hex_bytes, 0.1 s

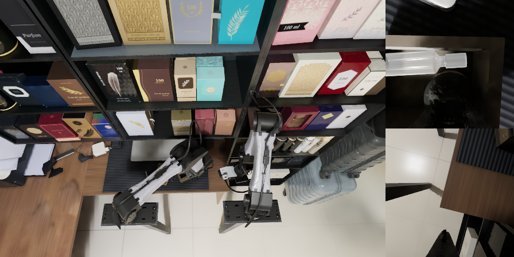R 174 1116 307, -33 94 -10, -26 2 97, 0. L -30 1271 399, -16 94 31, 91 2 42, 21. Camera 1339, -2 88 47, 100 2 0

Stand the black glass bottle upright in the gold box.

800800800800800800FF58037F98018098068009CD
